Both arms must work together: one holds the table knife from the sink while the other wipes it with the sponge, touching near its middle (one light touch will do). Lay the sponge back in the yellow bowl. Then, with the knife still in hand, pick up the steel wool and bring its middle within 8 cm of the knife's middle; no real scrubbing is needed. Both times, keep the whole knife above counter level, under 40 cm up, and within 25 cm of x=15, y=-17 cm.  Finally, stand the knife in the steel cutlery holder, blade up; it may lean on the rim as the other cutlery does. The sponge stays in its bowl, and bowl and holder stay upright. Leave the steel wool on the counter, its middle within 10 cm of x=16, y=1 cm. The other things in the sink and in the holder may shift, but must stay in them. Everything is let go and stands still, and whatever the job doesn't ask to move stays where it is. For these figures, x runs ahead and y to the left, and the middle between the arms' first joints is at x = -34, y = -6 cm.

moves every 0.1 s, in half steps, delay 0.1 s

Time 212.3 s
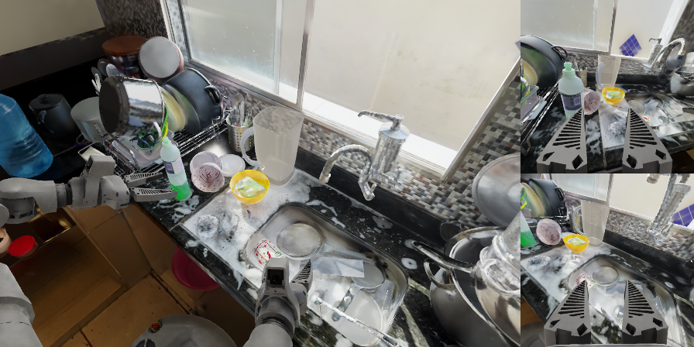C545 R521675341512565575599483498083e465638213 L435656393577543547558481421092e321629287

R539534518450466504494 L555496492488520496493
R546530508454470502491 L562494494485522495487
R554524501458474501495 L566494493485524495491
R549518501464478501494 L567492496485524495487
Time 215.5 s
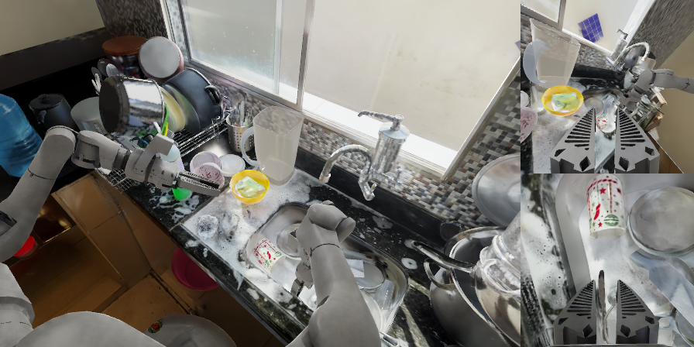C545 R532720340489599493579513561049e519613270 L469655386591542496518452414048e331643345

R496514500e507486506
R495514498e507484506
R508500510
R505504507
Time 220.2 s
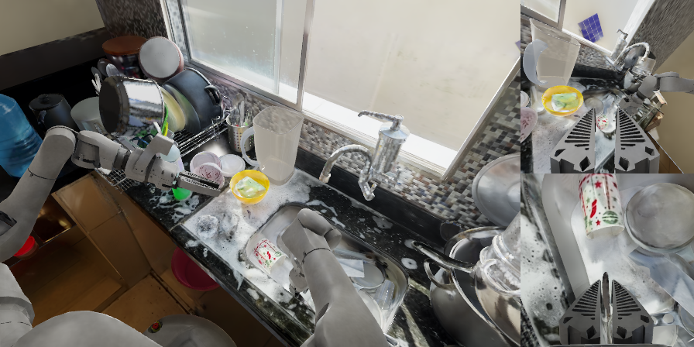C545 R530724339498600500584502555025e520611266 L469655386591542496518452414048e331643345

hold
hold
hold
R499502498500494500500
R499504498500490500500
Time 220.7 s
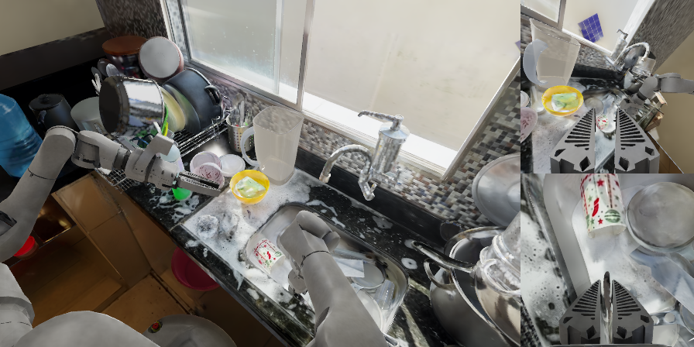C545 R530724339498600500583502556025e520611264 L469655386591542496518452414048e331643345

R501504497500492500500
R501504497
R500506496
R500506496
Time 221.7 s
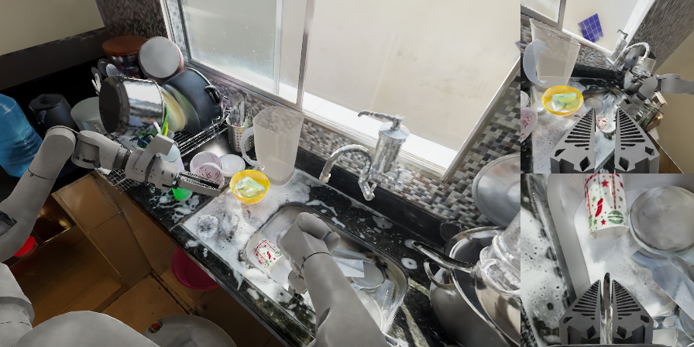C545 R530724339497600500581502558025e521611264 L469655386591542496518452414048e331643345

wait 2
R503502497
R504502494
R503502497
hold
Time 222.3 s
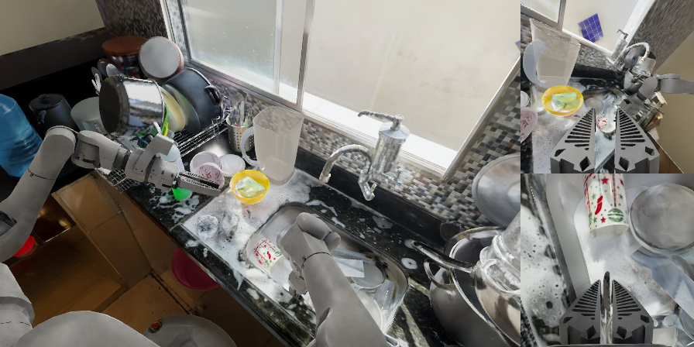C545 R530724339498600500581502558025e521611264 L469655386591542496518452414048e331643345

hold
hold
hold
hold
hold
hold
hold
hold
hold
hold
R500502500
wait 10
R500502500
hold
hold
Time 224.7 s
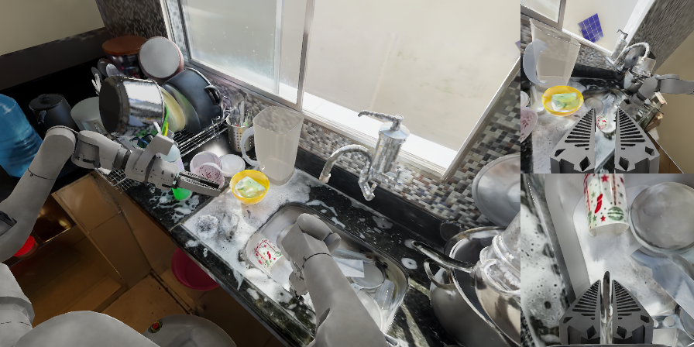C545 R531725339498600500581502558025e520611264 L469655386591542496518452414048e331643345

hold
hold
hold
hold
hold
hold
hold
hold
hold
R500502500
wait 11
R500502500
hold
hold
hold
hold
hold
R499502498499500498495
R499502498499500498495
R500502500500500500495
R504498499500500500495
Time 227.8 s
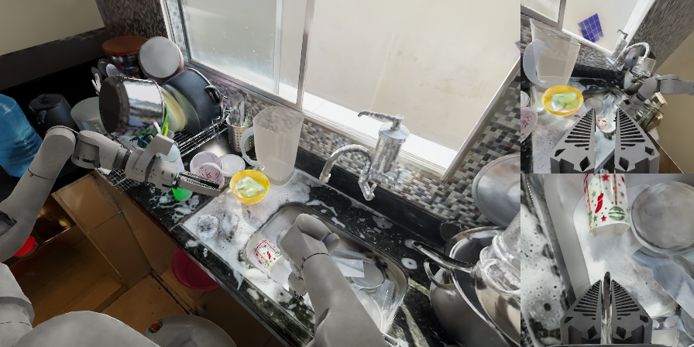C545 R530725339498600500581502558020e520611264 L469655386591542496518452414048e331643345

R504498499500500500495
R500500500
hold
hold
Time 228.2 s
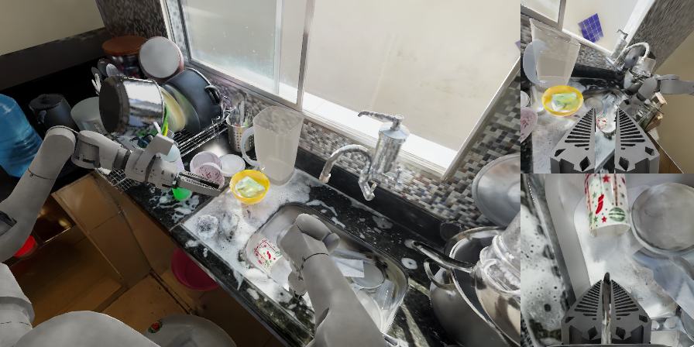C545 R530725339498600500581502559016e520611264 L469655386591542496518452414048e331643345

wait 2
R500500500500500500495
R500500500500500500495
R500500500500500500495
R500500500500500500507
hold
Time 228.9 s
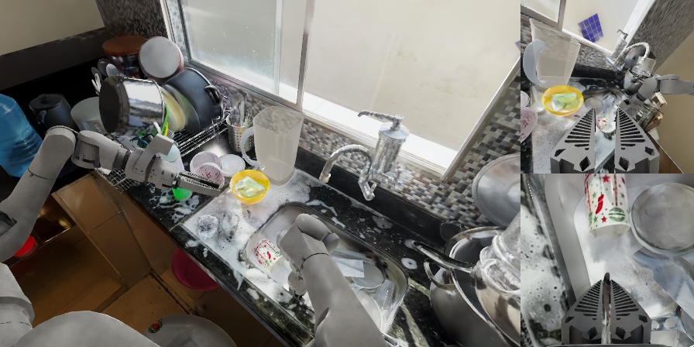C545 R530725339498600500581502559015e520611264 L469655386591542496518452414048e331643345

hold
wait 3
R488492513503498503500
R478486525507498506500
R468480535509498507500
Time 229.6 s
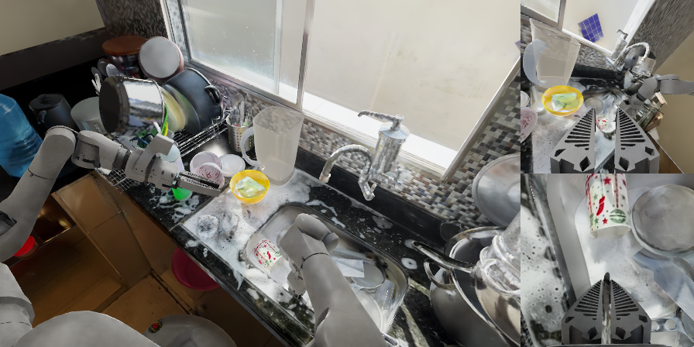C545 R528724341496600502580503559015e520611264 L469655386591542496518452414048e331643345

R472478534508498505500
R471468536516498509500
R468456540522498513500
R473438536529498521500
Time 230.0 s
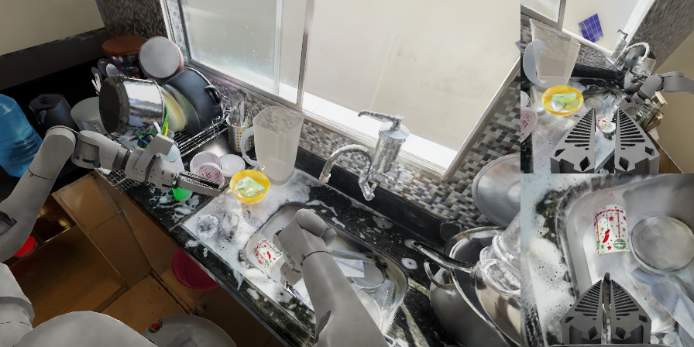C545 R520718348489599511579502561015e521610260 L469655386591542496518452414048e331643345

R477422534536498527500
R492406524535502525500
R497398514532506522500
R496392518529506519500e495480429
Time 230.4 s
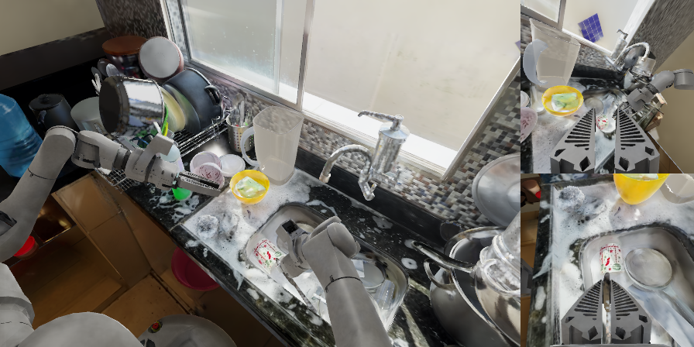C545 R515700355471589534579502561015e522606247 L469655386591542496518452414048e331643345

R493392522529506519500e492484439
R467410525524510519500
R456418538522516513500
R448424554521516509500
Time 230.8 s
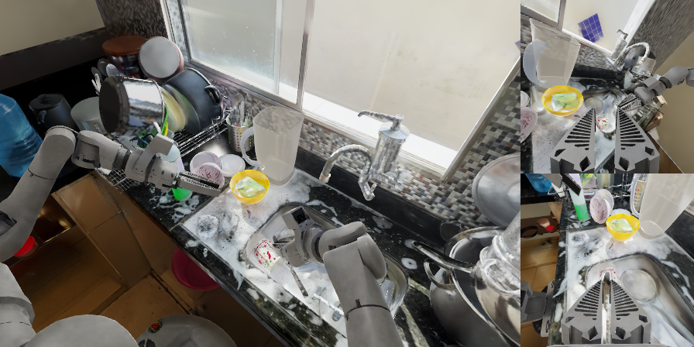C545 R510680363464577553583501556015e521603237 L469655386591542496518452414048e331643345

R442432556519516510500
R439432559519516510500
R439432559518516508500e494518500
R436436558518518508500e490528502
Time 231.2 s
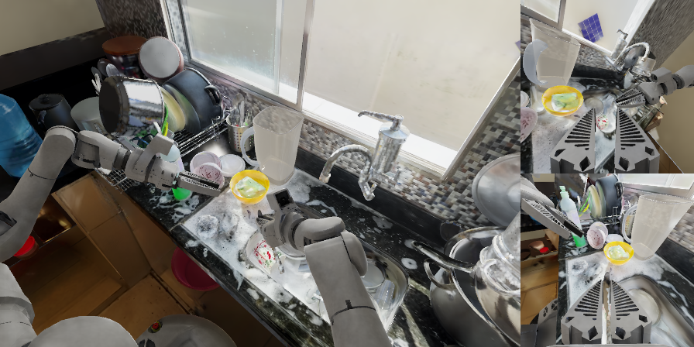C545 R499664376467566567589499545015e521603235 L469655386591542496518452414048e331643345

R420456549518520513500
R419458547519524510500
R425452551524526508500
R434458542522522507500
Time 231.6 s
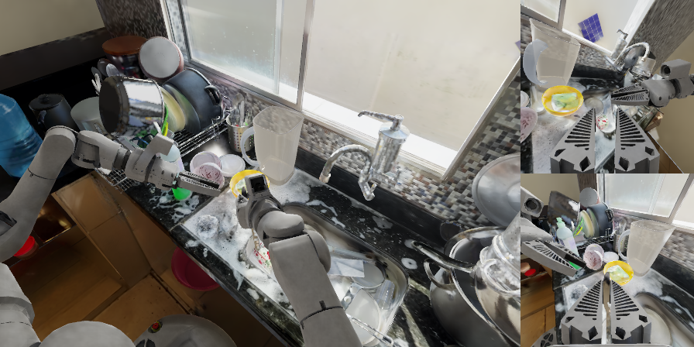C545 R485656386476554581596500529015e518609236 L469655386591542496518452414048e331643345

R444466534515518507500
R467480519508510504500e483538513
R483490506e489524504
R496502500
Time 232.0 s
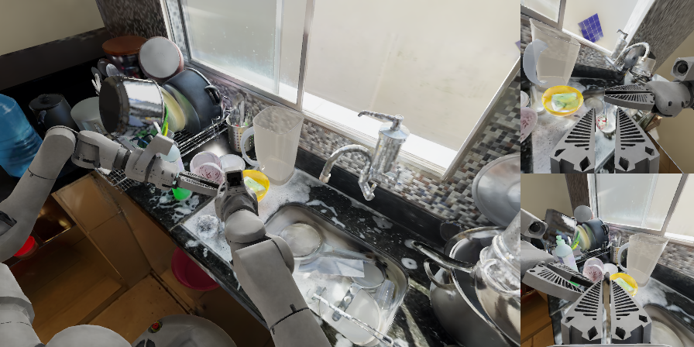C545 R477652390481547586598501521015e516615237 L469655386591542496518452414048e331643345

hold
R503496501
R503496501
R503496501
hold
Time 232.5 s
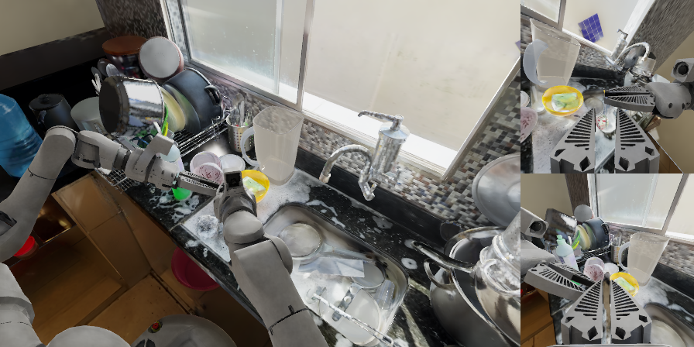C545 R477652390481547586598501521015e515616237 L469655386591542496518452414048e332643346

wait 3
L519514499
L538530499
R494498500 L547532500
R496498501 L547526506e507492530
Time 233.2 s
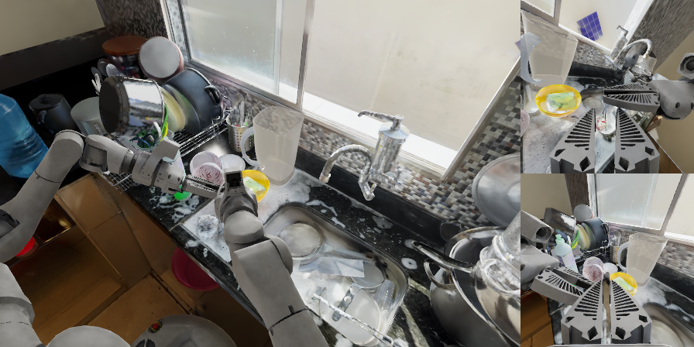C545 R478652390482548586598500521015e515616237 L475659385591542495518452414048e333643347

L538516505500498500492e499488532
L524512508501498502492
L515506505500500500483
L510502503502500499488
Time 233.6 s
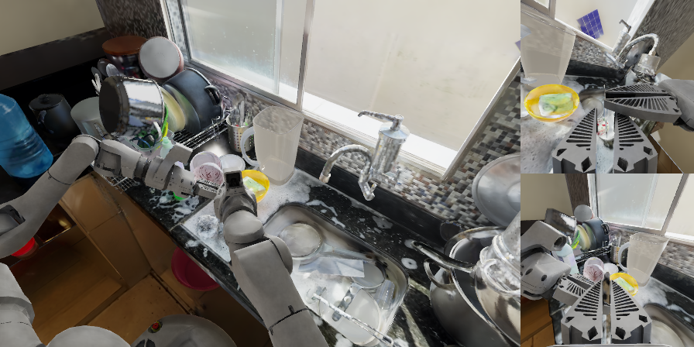C545 R477652390481547586598501521015e515616237 L481662385591542495518451414033e334642351

L503502503502500499467e488488513
L501500502500498500473e487488511
L497504503501498502490
hold
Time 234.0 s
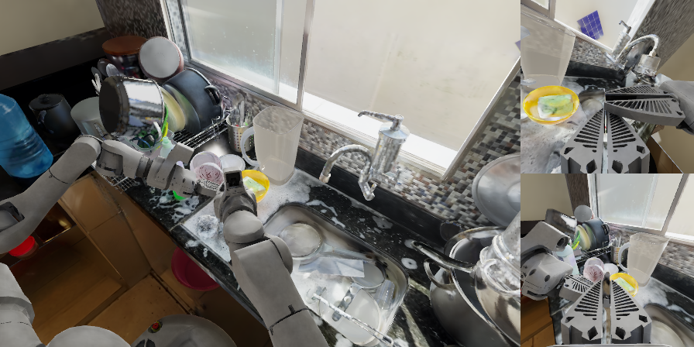C545 R477651391481547586598501521015e515616237 L481661386591542496519452414004e333641353

hold
hold
hold
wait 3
R500500500500500500519 L500502500500500500506
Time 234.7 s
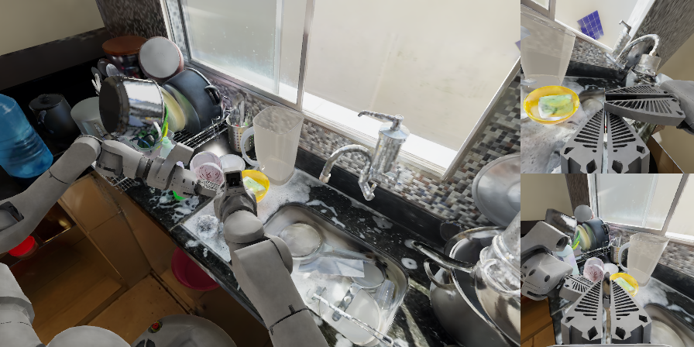C545 R477651390481547586598501521015e515616237 L481662386591542496519452414003e333641353

R500500500500500500519
R500500500500500500512
hold
hold
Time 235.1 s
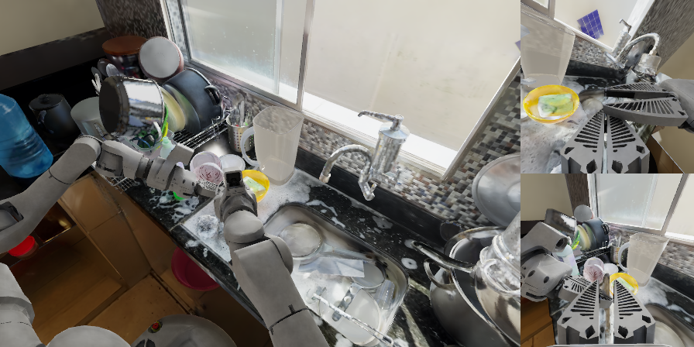C545 R477651391481547586598501521033e516615236 L481662386591542496519452414002e333641353

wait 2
R503490480
R507480461
R531490475500500500514 L474498505504500500500
R556504501500498500514 L449496513511500502500e437458502
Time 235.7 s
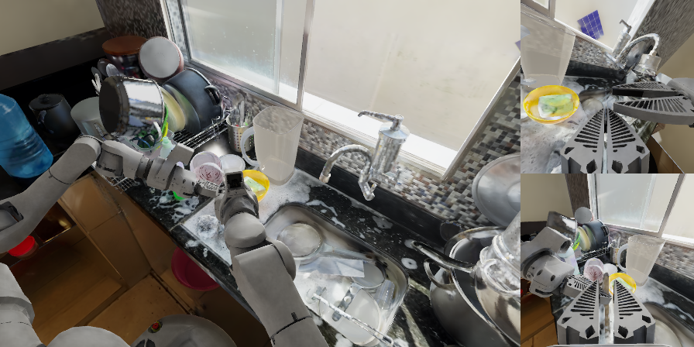C545 R480649387481547586598501522039e517612236 L480662386591542497519453414002e329638352

R556520530489490493518 L417496518521500505500e407438492
R541528547477482485511e515532608 L398498519524502508500
R519536568469474480516e516528669 L390504513524502508500
R509540582464468477511 L392504513524502508500
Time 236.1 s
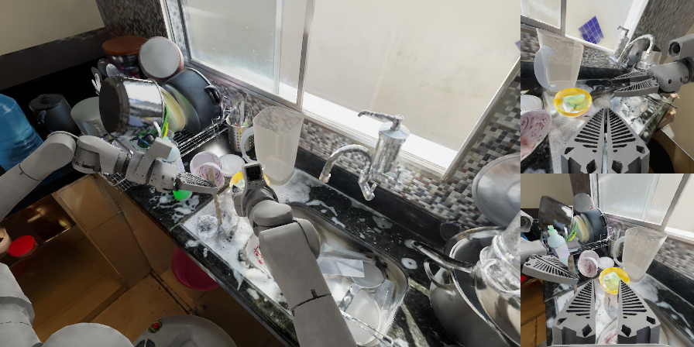C545 R489659395475564572593496535063e519611255 L459659393589545505520471407002e311626346

R504534586464466477515 L390506509524502508500
R511520588467468476511 L390504509524502508500
R510514579473472478513 L392504508522500507500
R508510574475476479509 L393504510522500507500
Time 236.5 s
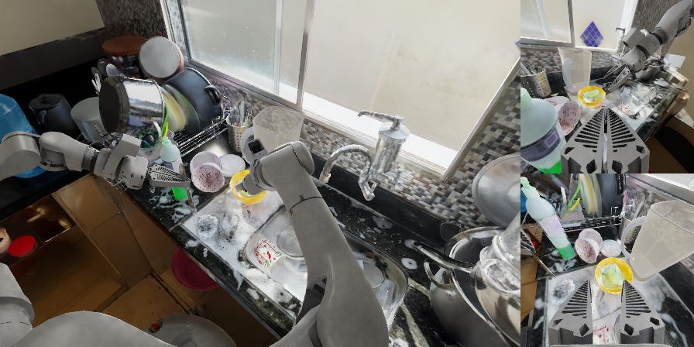C545 R491668407473582551584494554078e517605284 L440658398588547513521488403002e299614335

R503516565479478484510 L409504508517500506500
R496524559482480485506 L425504505514500503500
R489540545491490493500 L458502503507500502500
R480552533 L484504502
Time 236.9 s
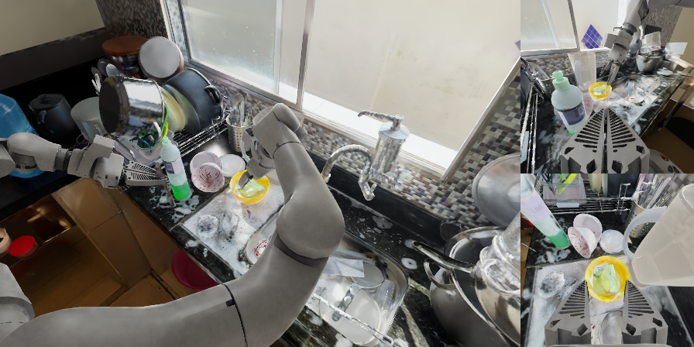C545 R492674418476590537577494564087e510596303 L426658399586547517520499402002e293607324

R487544511
R493524498
R497506499
R499506498
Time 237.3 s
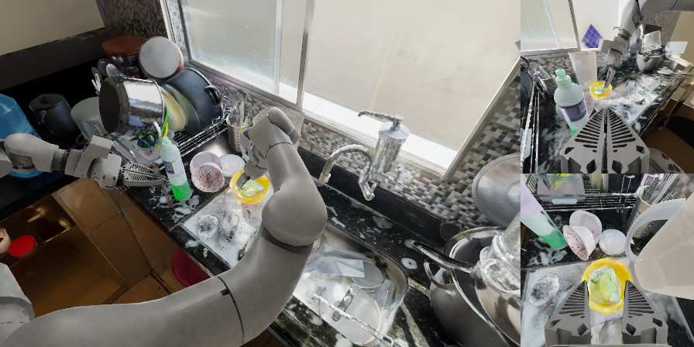C545 R490679419475590537577495564087e507598306 L425658399586548517520499402002e293606323

R499506498
R501504497
R499504498
hold
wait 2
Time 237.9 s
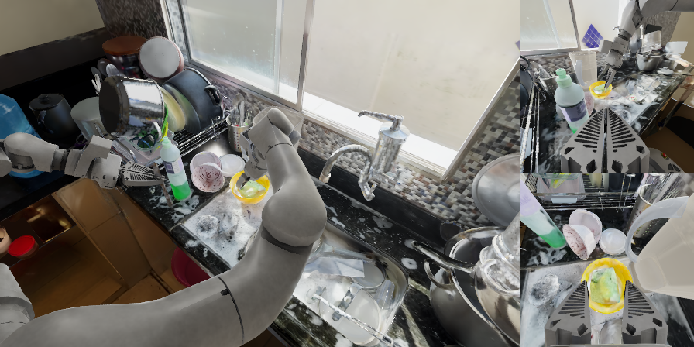C545 R490679419476590537577495564087e506599306 L425658399586548517521499402002e293606323

hold
R499514503
R498526505
R497536503
R498538501
R500532500500500500495
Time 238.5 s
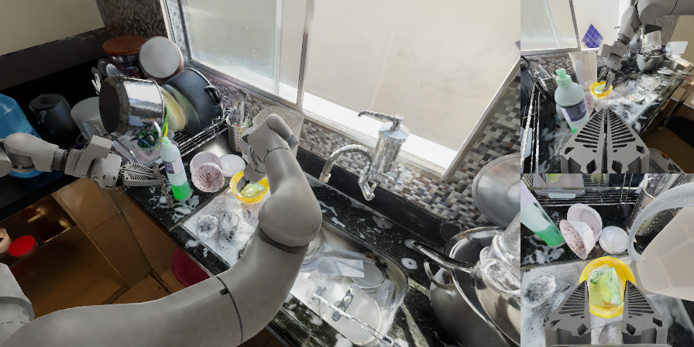C545 R490685420476590537577494564087e505601307 L425658399586548517521499402002e293606323

R500524500500500500495
R500516500500500500491
R500510500500500500494
R500504500500500500491
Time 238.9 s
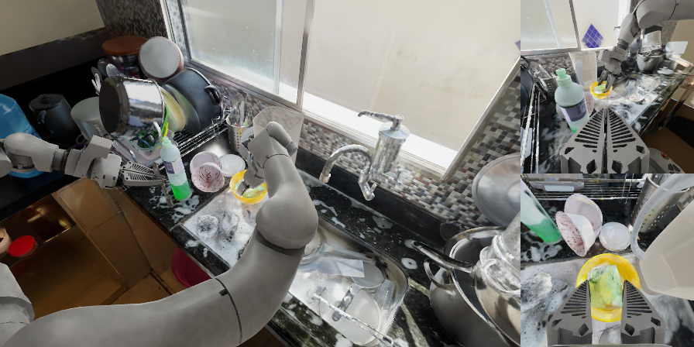C545 R490689420476590537576494564075e504603307 L425658399586548517521499402002e293606323

R501502502500500500491
R503502501500500500491
R502500499500500500491
R499500498500500500491
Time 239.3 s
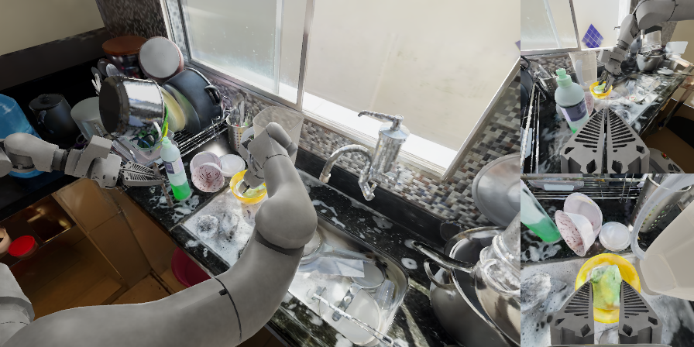C545 R489689420476590537576494564063e504603307 L425658399586548517521499402002e293606323

R500500500500500500491
R502500499500500500495
R502500499500500500495
R500500500500500500495
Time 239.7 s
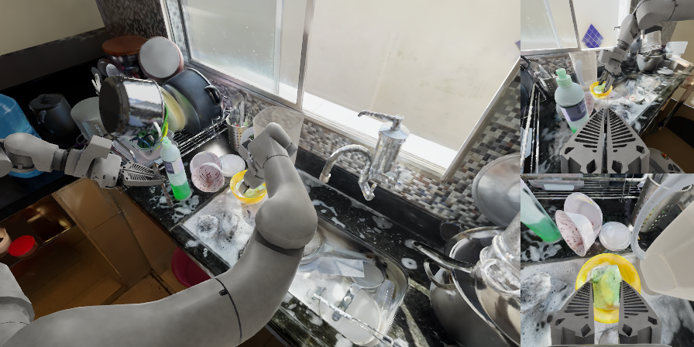C545 R490689420476590537576494564063e504603307 L425658399586548517521499402002e293606323

R500500500500500500506
hold
hold
R500470500
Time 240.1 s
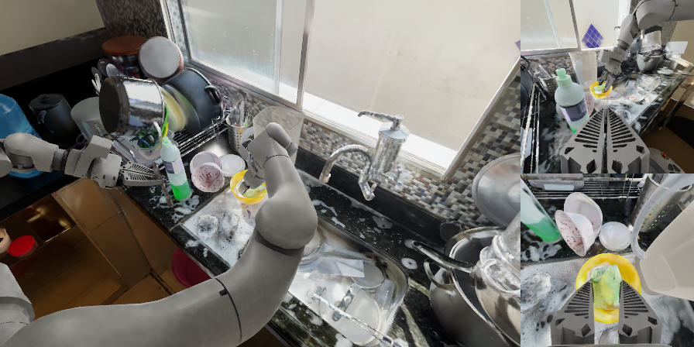C545 R490689420476590537576494564063e505602306 L425658399586548517521499402002e293606323

R500440500
R498414484504504505500 L525498497
R496406467507506508500 L549496494
R502436437511512511500 L582490486
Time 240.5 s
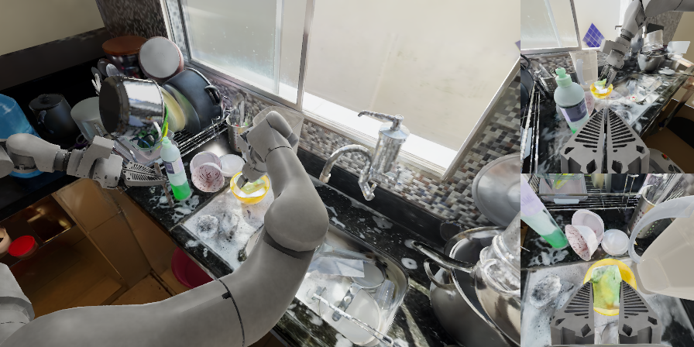C545 R488676416474588539577495563063e510600300 L429659399586548518522498402002e295608327

R500460419514514516500 L599488486
R497484390514516520500 L606484486
R496486380515518522500e532566339 L607482490
R470496379511516517500e511560357 L608480492
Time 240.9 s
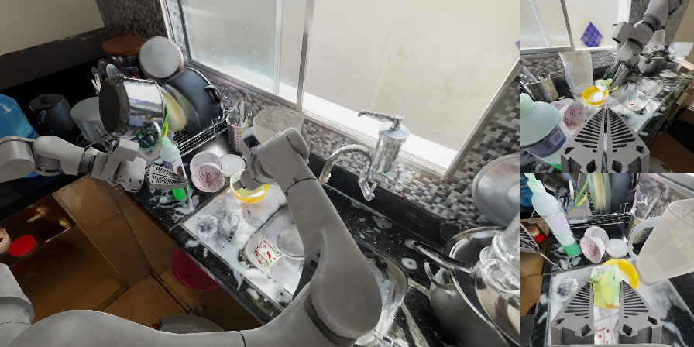C545 R486665398468577555585498553063e519607276 L451659395586549517521497402002e304618342

R440514379502510512500 L607478494
R430514409498504507500 L590478496
R436512437 L573478501
R460506468 L540484504
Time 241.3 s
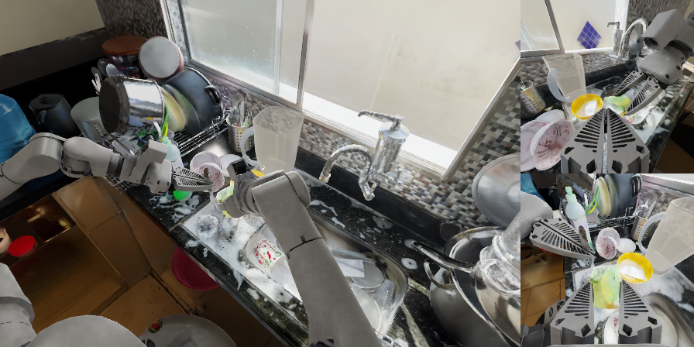C545 R474666382466576556586501550063e520613261 L467657394586548517521498402002e313625353

R484504487 L515488507e517514506
L504496500e507510495
L503498497
R503496501 L503496497
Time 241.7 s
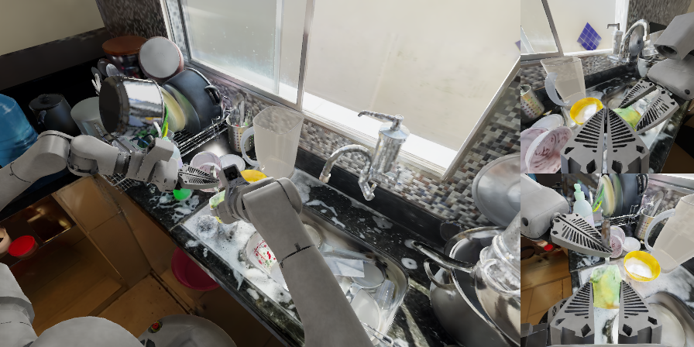C545 R473667381466576556586501550063e519614260 L468656395586548518521498402002e316627355

L503498497
L503498497
hold
hold
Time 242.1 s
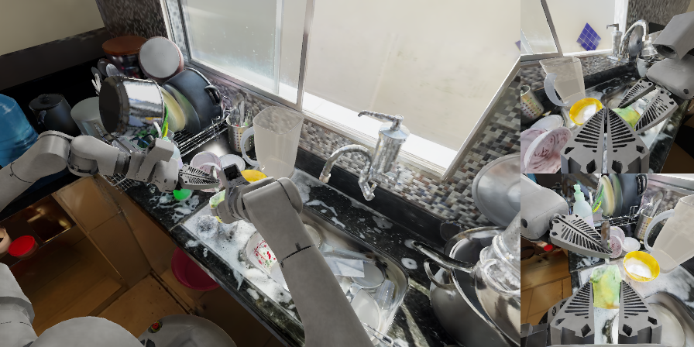C545 R473667381466576556586501550063e519614260 L468656394586548518521499402002e316627355

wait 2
R497500503
R496500508
R493498511
R495500510
R493502509e506488504
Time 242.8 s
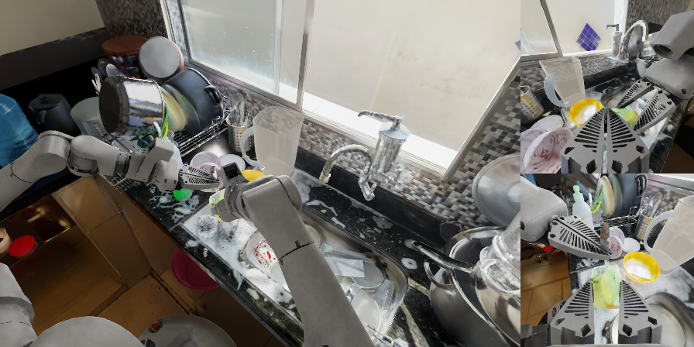C545 R472667383466576556586502550063e519614261 L468656394586548518521499402002e316627355

R494504507e508484505
R500494513
R499496513
R491500510
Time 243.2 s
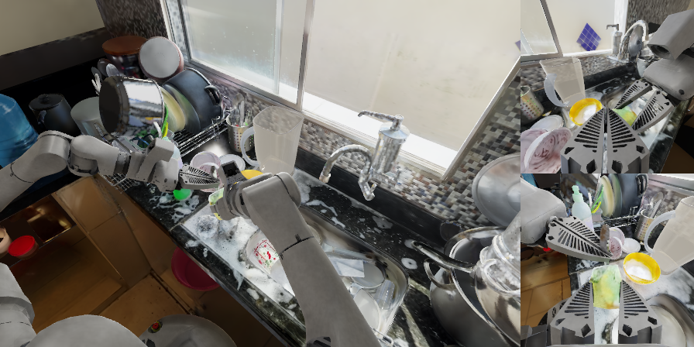C545 R472666384466576556587501550063e520613262 L468656394586548518521499402002e316627355

R490502508
R493502505e503492503
R500500500
R500500500
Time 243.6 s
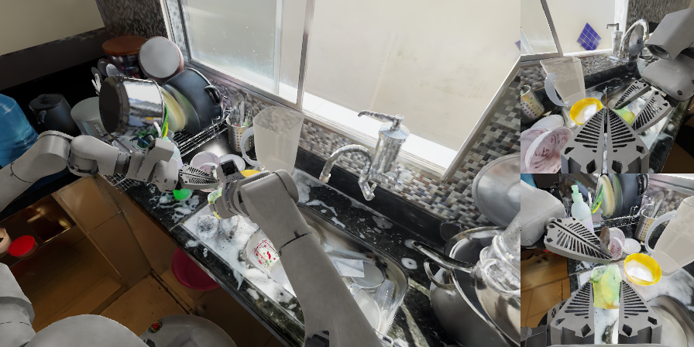C545 R472666385466576556587501550063e520612264 L468656395586548518521499402002e316627355

hold
R496504500
R496504500
R494514500
R494522502
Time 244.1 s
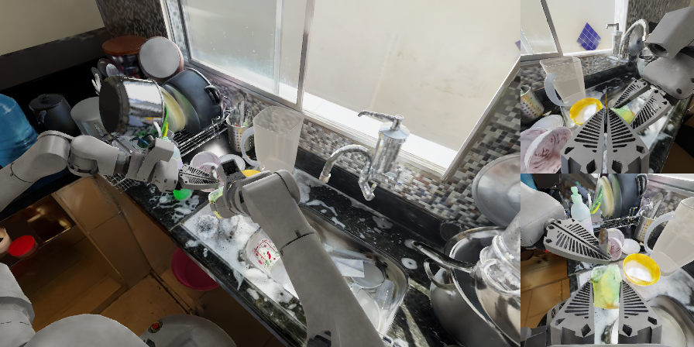C545 R472667385466576556587501550063e520612263 L468656394586548518521499402002e316627355

R494526500
R494526500
R517518504 L480500503
R542510510 L461502504
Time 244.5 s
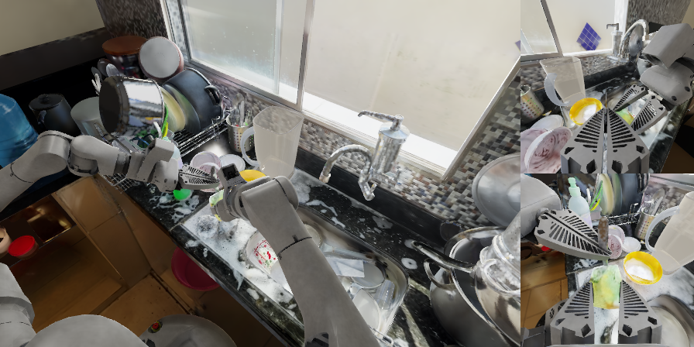C545 R474671386466576556586502550063e520611266 L466655395587547517520498402002e313625352

R562504541491492488500 L434510507
R567504565481484477500 L419514511
R554490587481478471500 L412520510
R543486593482478470500 L410522506
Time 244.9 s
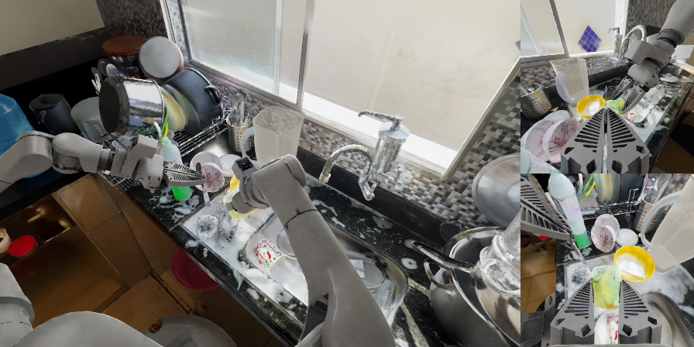C545 R486675396472587541580498559063e519604281 L452655396587546517520499402002e304618342

R528490598489484481500 L409522508
R517492607496490491500 L410522510
R506508600500496496500 L411520512
R497518595 L409518513
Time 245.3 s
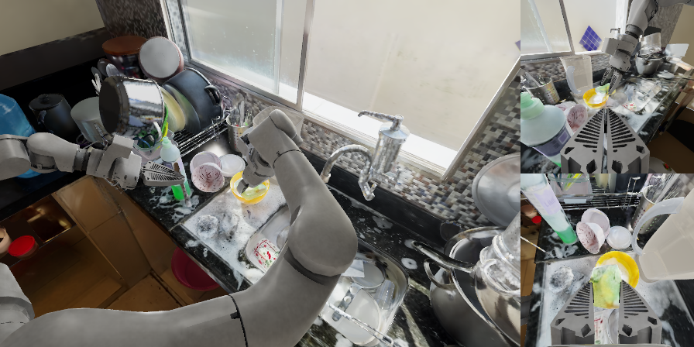C545 R490675413476590537577495563063e513597300 L437656398587547517519499402002e297611331

R492538559 L421518512
R492552529 L436516511
R496556506 L463512510
R498550501 L481510507
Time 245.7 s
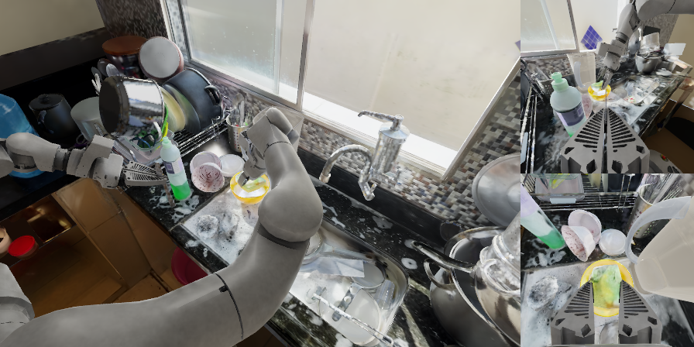C545 R489682421475590537577495564063e505599308 L426657399587547517520498402002e293607323

R499540498 L492506507
R499534498 L492506507
R499526498 L492506507
R499520498 L492506507
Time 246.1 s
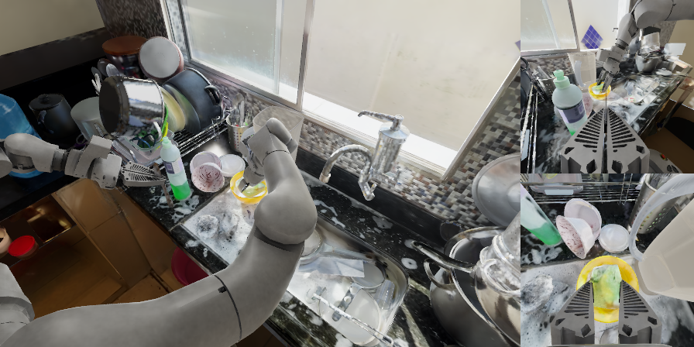C545 R489688421475590537577495563062e504602308 L426658399587547517520498402002e293606323

R500514500 L496504506
R502510499 L497502503
R500506500499498498520
R501506497499498498520
